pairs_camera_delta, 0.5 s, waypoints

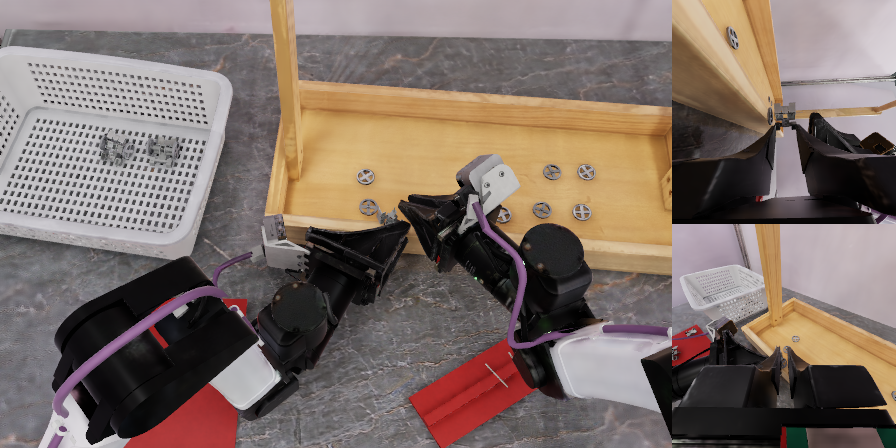R 90 -24 816, -64 -66 39, 77 -56 30, 10. L 72 14 859, 46 -77 45, 2 -49 -87, 31. Camera 841, 0 -47 -88

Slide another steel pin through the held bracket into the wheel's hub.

R: position x=-16 y=-41 z=+11 rotation rx=-14.3 ry=+8.9 rz=+4.5 grip=+29 | L: position x=+1 y=+2 z=-2 rotation rx=+0.1 ry=+0.4 rz=+0.6 grip=-31
